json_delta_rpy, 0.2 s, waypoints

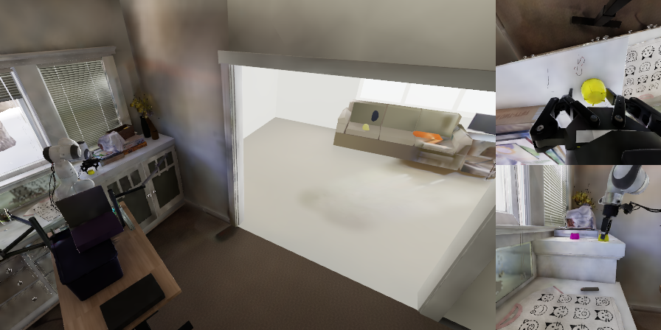R 427 -179 229, 19 -1 -98, -7 100 -2, 77. Camera -2008 -5 1477, 63 -58 -52, -68 -73 0

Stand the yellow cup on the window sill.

{"arm": {"position": {"x": 0.0, "y": 7.5, "z": -3.0}, "rotation": {"roll": 1.4, "pitch": -0.5, "yaw": -0.1}, "grip": 0.71}}
